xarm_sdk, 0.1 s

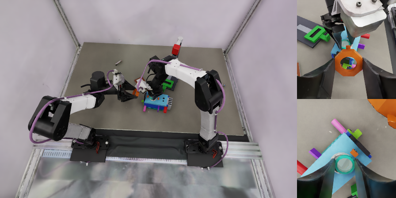R 260 -13 95, -32 44 -84, 81 59 0, 35. L 241 80 159, 14 -99 -10, -99 -14 4, 49. Camera -192 -1 869, 49 1 -87, 4 -100 2
right.set_servo_cartesian([259.6, -12.6, 95.4, 179.9, -33.2, 126.2])
right.set_gripper_position(336)
left.set_servo_cartesian([241.2, 79.7, 159.1, 156.2, -83.8, -58.0])
left.set_gripper_position(472)

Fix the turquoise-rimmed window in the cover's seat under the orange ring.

right.set_servo_cartesian([257.4, -13.7, 98.4, 180.8, -33.6, 125.6])
right.set_gripper_position(214)
left.set_servo_cartesian([241.2, 79.7, 159.1, 156.8, -83.8, -58.6])
left.set_gripper_position(333)
